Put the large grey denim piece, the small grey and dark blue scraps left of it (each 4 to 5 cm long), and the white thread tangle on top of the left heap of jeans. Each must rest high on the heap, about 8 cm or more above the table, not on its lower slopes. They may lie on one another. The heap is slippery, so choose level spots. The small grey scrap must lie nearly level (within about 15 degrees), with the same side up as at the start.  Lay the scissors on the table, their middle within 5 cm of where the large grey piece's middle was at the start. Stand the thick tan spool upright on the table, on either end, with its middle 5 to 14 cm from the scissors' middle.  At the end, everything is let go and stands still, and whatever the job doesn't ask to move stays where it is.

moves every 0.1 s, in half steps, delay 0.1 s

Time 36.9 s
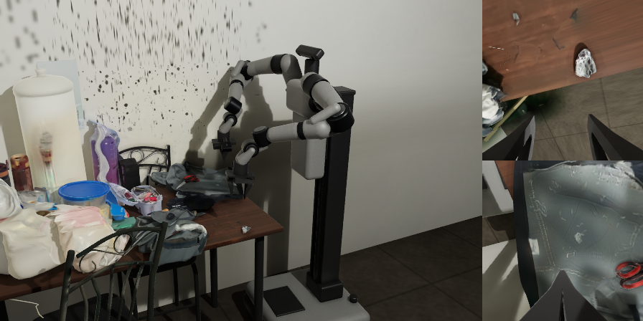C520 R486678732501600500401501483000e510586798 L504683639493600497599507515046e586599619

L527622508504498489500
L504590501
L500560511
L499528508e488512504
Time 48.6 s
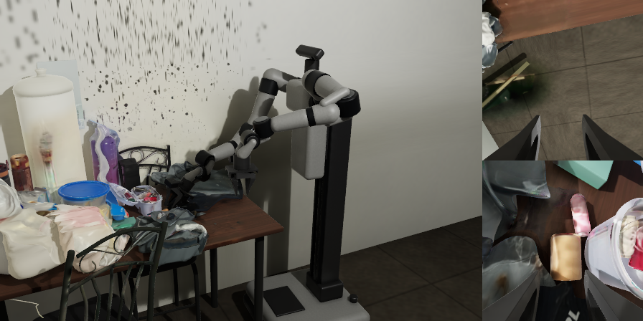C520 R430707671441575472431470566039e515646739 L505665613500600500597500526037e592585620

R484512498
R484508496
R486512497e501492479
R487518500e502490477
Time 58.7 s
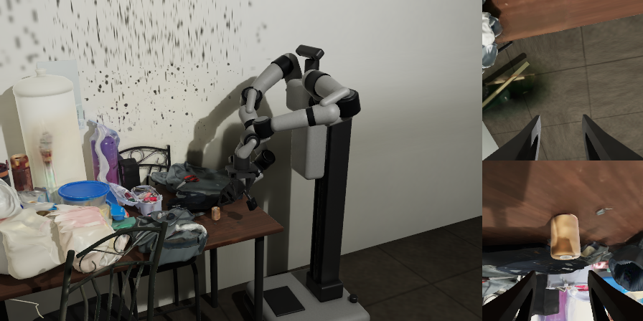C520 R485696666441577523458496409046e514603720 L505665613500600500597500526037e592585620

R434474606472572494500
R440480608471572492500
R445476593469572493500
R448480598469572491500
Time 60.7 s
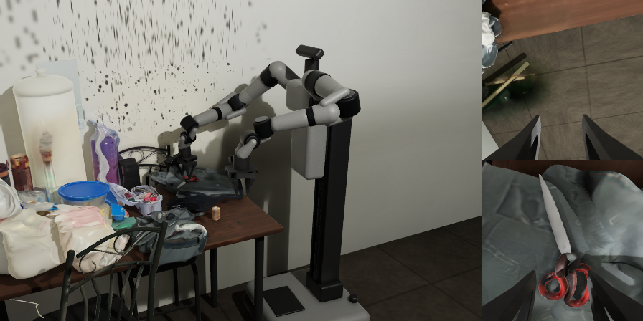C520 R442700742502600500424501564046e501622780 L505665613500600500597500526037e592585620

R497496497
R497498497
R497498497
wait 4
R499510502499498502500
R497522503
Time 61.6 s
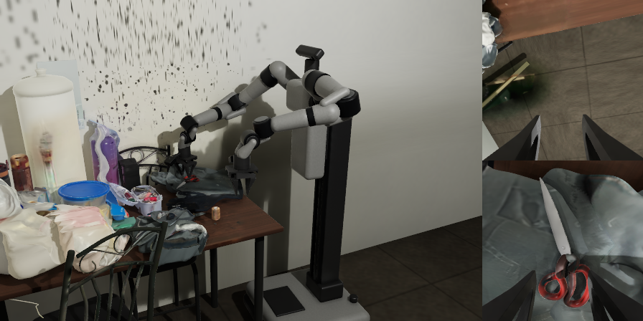C520 R441699741501600500423501564046e501622780 L505665613500600500597500526037e592585620

R498528506
R504526506
R504520501e498496495
R500518500e496492494
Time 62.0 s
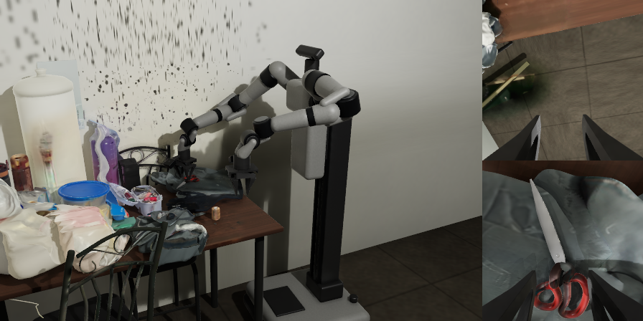C520 R440703742500600500423500563046e502623779 L505665613500600500597500526037e592585620

R501518503
R496514499498498499500
R499518497
R500516500
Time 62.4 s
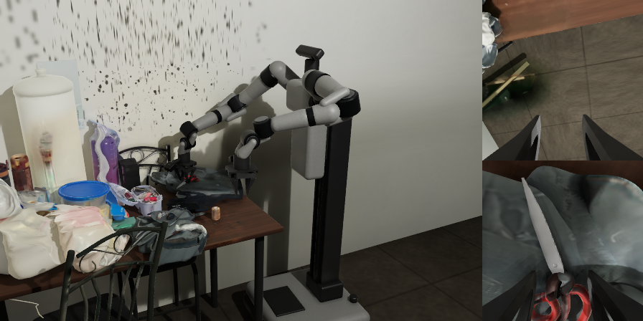C520 R440707743500600500422500563046e501622778 L505665613500600500597500526037e592585620

R500510500
R504508499
R506506500
R506506500
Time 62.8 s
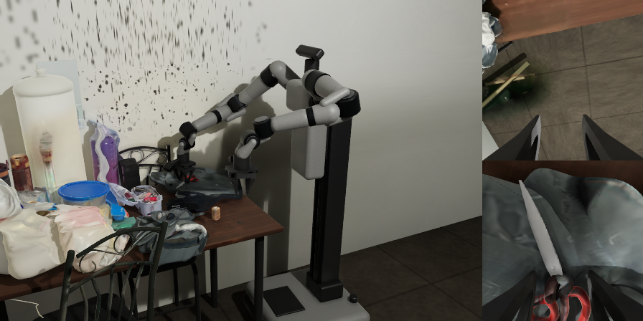C520 R439707743499600500422499563046e501622777 L505665613500600500597500526037e592585620

R506506500
R506506500
R506506500
R506506500
R500500500
R500500500500500500500
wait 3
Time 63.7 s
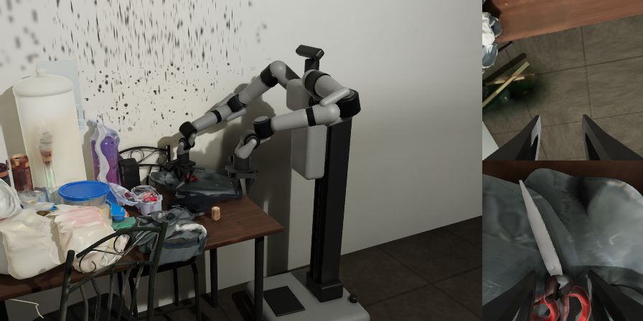C520 R439707743499600500422499563046e501622777 L505665613500600500597500526037e592585620

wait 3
R502502501500500500495
R502502501500500500495
R503502499500500500492
R503500497499500497492
R503500497499500497492
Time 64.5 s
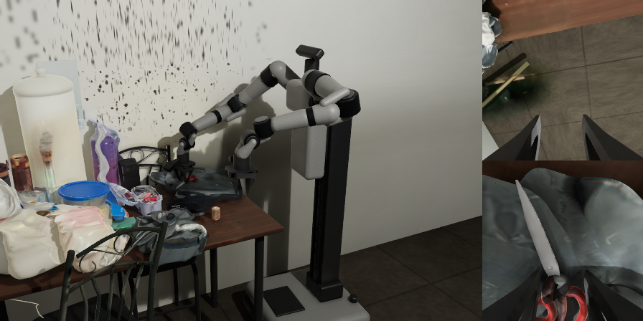C520 R438707743498600501422498562037e501622777 L505665613500600500597500526037e592585620

R503500499498500499492
R499500502500500500492
R501500498500500500492
R498498499500500500492
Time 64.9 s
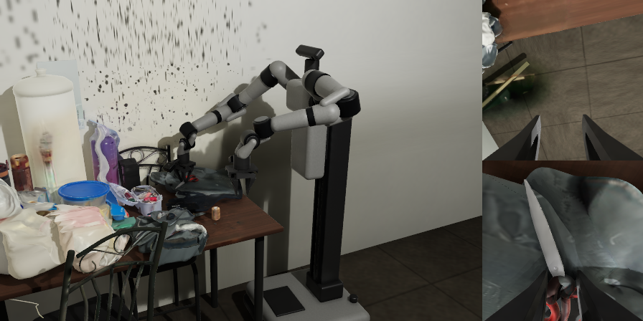C520 R439707743499600500422499562025e501622778 L505665613500600500597500526037e592585620

R497498501500500500492
R497498501500500500495
R497498501502500501495
R497498501502500501506
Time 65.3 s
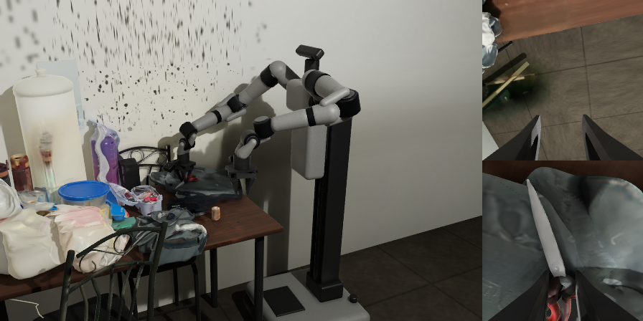C520 R439707743499600500422500562023e501622777 L505665613500600500597500526037e592585620

hold
hold
hold
R499470502
R499440502
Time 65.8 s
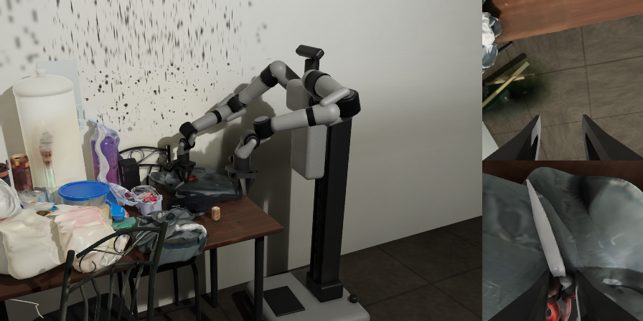C520 R439707743500600500422500562023e501621778 L505665613500600500597500526037e592585620

R521418476499488502500
R535408451499478504500
R564444423499466502500
R576478415499460502500
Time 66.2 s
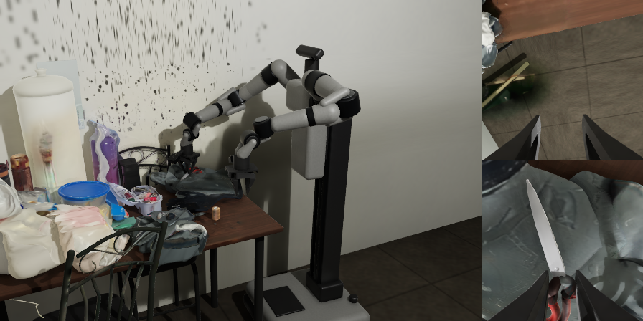C520 R446694736500600500416500554023e501616782 L505665613500600500597500526037e592585620

R586492410499458502500e496482488
R589494407500456500500e492478476
R582482396497454503500
R578474384494454504500
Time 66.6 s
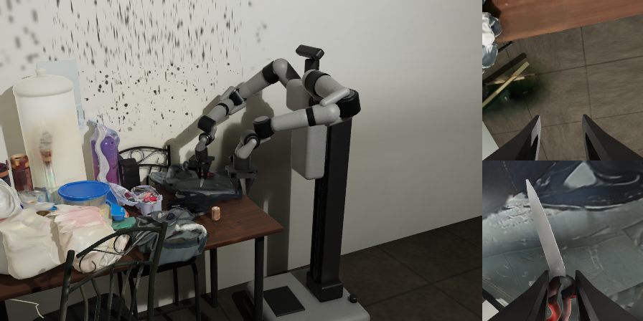C520 R464694720501600503404501528023e500614779 L505665613500600500597500526037e592585620

R586486393497456501500
R586490397497456501500
R585484395496454501500e491472431
R588482391496454501500e493468419
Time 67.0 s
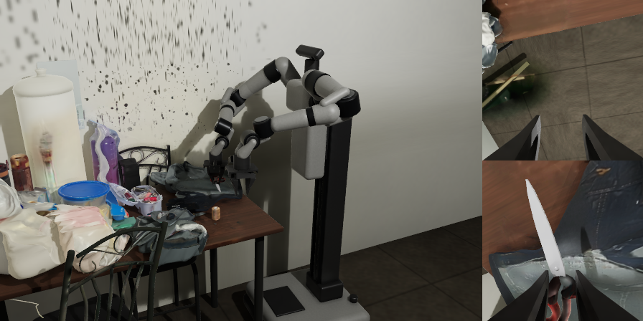C520 R481693701501600502400501497023e499613768 L505665613500600500597500526037e592585620

R582496398497458501500
R573512403497460503500
R551546435497474501500
R528570463498486499500
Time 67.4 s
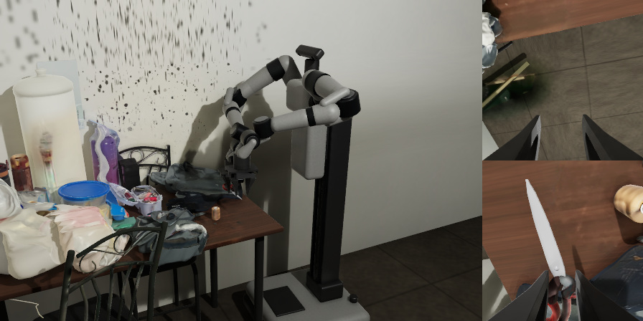C520 R497695683500600501405500469023e499611754 L505665613500600500597500526037e592585620

R506580489
R508580501
R507550492
R503530491
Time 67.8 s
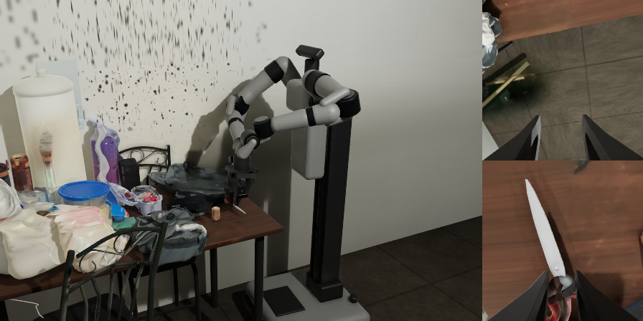C520 R498710681501600501406501466023e501617749 L505665613500600500597500526037e592585620

R503512492
R498504495
R500498494
R500498494
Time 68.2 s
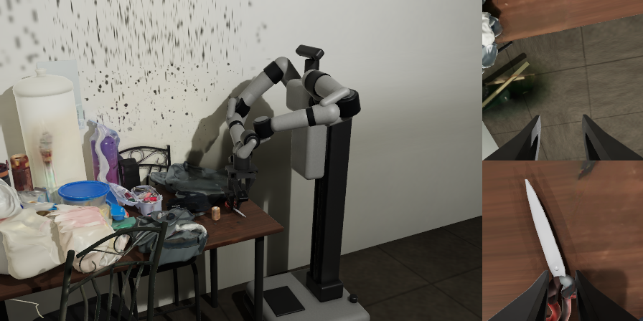C520 R499713680501600501406501466023e502620748 L505665613500600500597500526037e592585620

R501498496
R499498496
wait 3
R501502496
R504510495
R503512497
R500512500
R497506501
R497506501
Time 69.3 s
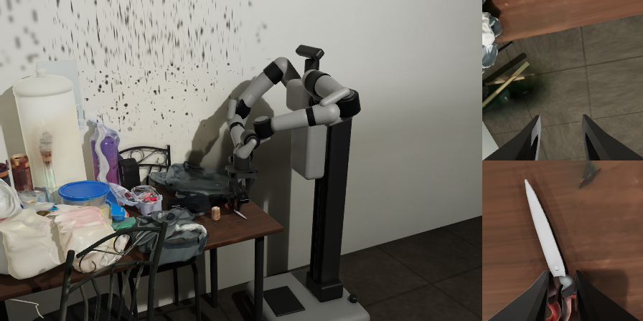C520 R499714679501600500406501466023e503621747 L505665613500600500597500526037e592585620

R499508502
R499512504
R500500500
R500500500
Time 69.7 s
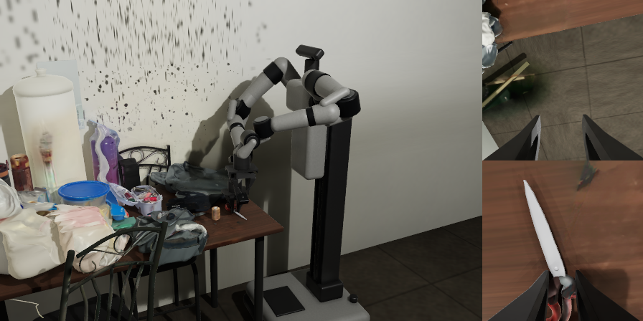C520 R499715679500600500406500466023e503621747 L505665613500600500597500526037e592585620

hold
hold
R499502504
R499502504
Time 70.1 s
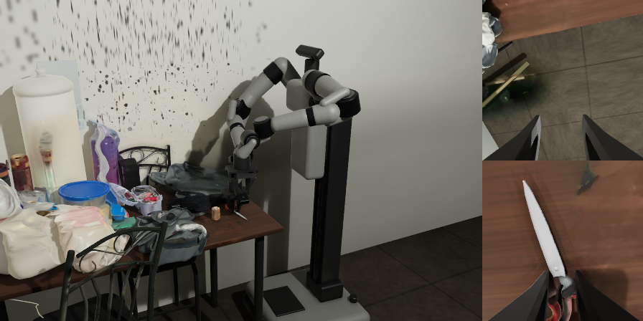C520 R499715678500600500406500466023e503621746 L505665613500600500597500526037e592585620

hold
hold
R501500503500500500518
R499500502500500500518
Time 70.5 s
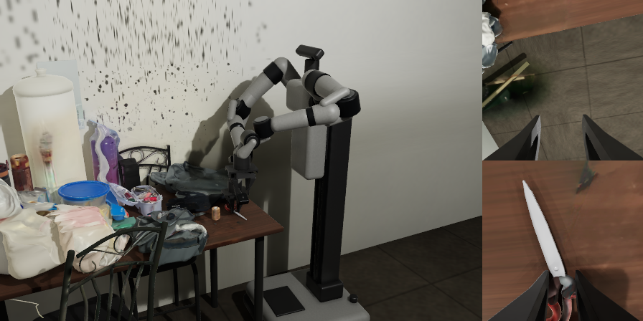C520 R499715679500600500406500466026e503621746 L505665613500600500597500526037e592585620

R499500502500500500513
hold
hold
hold
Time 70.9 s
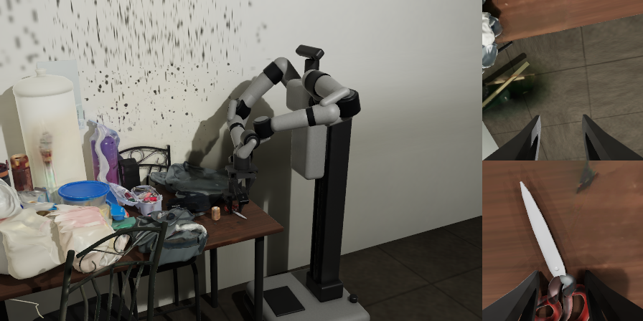C520 R499715679500600500406500466040e503621747 L505665613500600500597500526037e592585620

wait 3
R503468499
R501436498
R495396513
R483376528
R475400574
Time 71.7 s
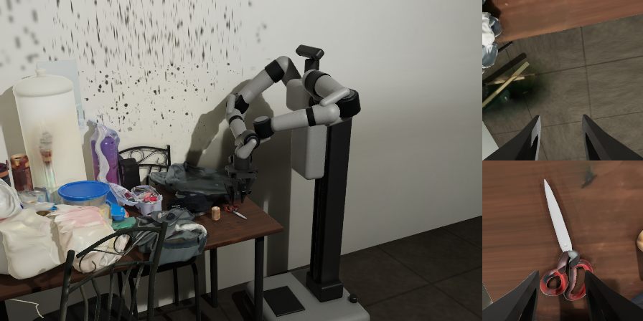C520 R501702680501600500406501465040e501614751 L505665613500600500597500526037e592585620

R469430608
R466450635
R471456638
R473452633
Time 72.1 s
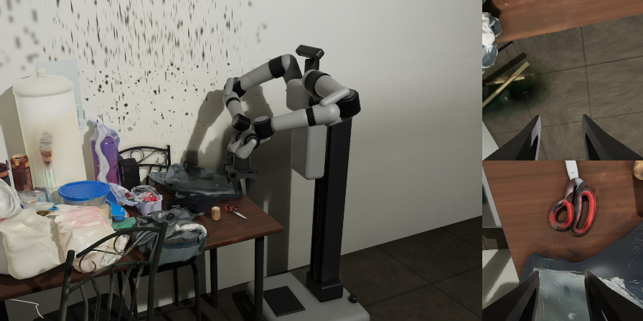C520 R497688700501600500406500465040e499599770 L505665613500600500597500526037e592585620

R472450630
R473454622
R472454613
R480466580
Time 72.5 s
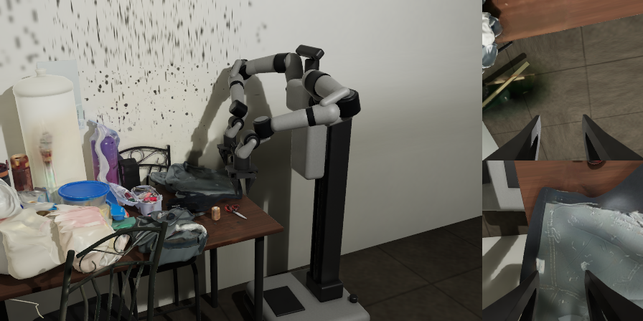C520 R493679725501600500406501465040e508583790 L505665613500600500597500526037e592585620

R485474552
R495488519
R502494505
hold
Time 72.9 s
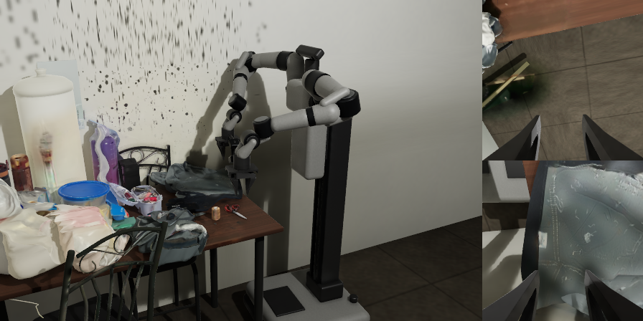C520 R490676734500600500406500466040e515576798 L505665613500600500597500526037e592585620

hold
hold
hold
hold
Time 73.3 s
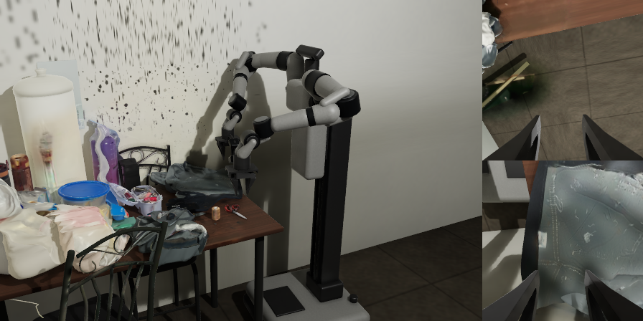C520 R490676734500600500406500466040e515576798 L505665613500600500597500526037e592585620

hold
hold
hold
hold
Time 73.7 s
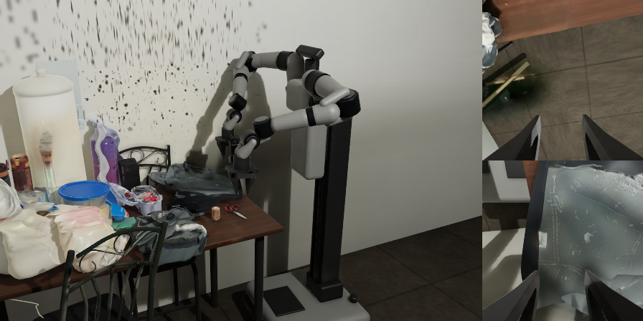C520 R491675734500600500406500466040e515576798 L505665613500600500597500526037e592585620

hold
hold
hold
hold
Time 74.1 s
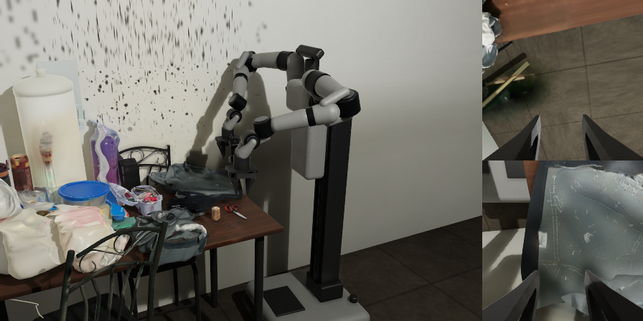C520 R491675734500600500406500466040e515576798 L505665613500600500597500526037e592585620

done
